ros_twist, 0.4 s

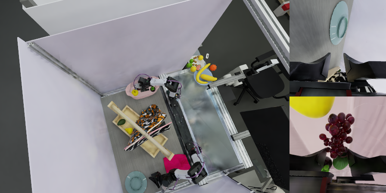R 256 -524 43, 28 -16 -95, -3 -99 16, 71. L 474 374 80, 85 14 -50, 50 8 86, 45. Camera 389 -95 1432, -7 -22 -97, -95 30 0

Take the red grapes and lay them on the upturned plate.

right_twist: {linear: {x: -0.002, y: 0.035, z: 0.142}, angular: {x: 0.01, y: 0.01, z: 0.00}}
right_gripper: {position: 0.031}
left_twist: {linear: {x: -0.153, y: -0.137, z: 0.066}, angular: {x: 0.35, y: -0.27, z: -0.95}}
left_gripper: {position: 0.046}
